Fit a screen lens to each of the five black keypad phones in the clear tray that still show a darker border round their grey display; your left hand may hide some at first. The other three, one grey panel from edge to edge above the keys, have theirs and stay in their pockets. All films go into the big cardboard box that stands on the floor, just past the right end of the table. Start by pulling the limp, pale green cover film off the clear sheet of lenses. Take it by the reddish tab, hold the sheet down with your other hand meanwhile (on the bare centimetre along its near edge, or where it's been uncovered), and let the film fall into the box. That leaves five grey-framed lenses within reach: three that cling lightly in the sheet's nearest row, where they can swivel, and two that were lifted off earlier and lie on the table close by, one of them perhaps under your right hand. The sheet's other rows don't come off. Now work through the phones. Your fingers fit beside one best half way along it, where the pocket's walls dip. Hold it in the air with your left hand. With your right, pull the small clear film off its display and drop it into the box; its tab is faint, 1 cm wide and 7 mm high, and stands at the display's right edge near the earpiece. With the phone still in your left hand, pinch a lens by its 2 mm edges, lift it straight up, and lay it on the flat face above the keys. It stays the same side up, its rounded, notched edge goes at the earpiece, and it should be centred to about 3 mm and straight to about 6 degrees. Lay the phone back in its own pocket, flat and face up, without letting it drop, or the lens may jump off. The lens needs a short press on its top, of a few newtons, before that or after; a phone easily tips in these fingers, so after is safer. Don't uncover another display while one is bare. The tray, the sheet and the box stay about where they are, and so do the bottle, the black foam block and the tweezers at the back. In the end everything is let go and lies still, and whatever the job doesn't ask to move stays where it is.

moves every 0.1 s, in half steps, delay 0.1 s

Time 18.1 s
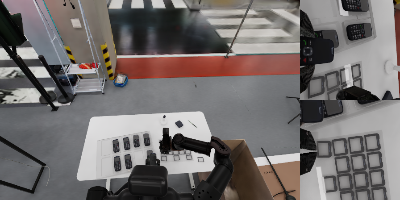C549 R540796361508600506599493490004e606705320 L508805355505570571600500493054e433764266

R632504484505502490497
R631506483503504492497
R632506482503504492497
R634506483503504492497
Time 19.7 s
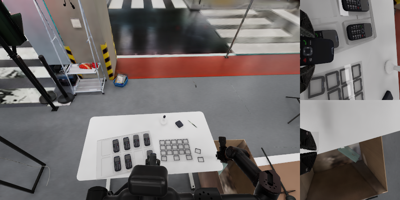C549 R654800353535591520592469477004e631691276 L508805355505571571600500493054e433764266

R634510480503506492497
R628510483503506492497
R621510484503506492497
R585508490502504496514
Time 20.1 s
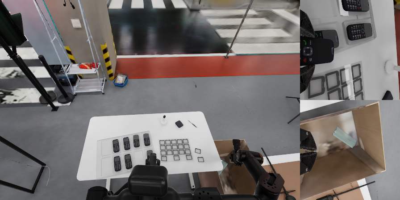C549 R681801350542588522589464473003e631692276 L508805355505571571600500493054e433764266

R558508490500504497506
R524506500501500499514
R503506497500500500511
R493506498500500503508
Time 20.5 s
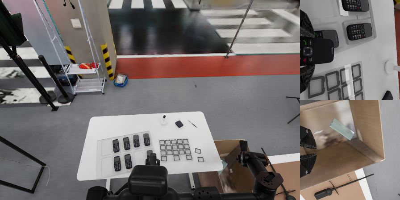C549 R690801349545587522588462472016e630693278 L508805355505571571600500493054e433764266

R493504498
R494504500
R494504500
R494504500
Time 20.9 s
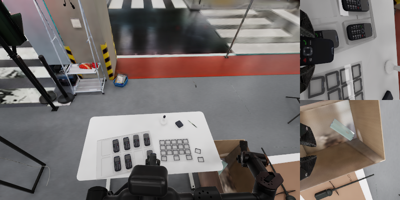C549 R689802349544587522588463472018e630693278 L508805355505571571600500493054e433764266

R496502501
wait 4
R483502502497498503510
R467504503497496506510
R429508514495492510525
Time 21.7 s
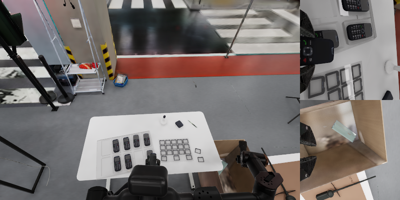C549 R685803349541588521590464474025e630693278 L508805355505571571600500493054e433764266

R399512514491490514520
R375514520489488518531
R366514523488486519523
R363516522488486519515
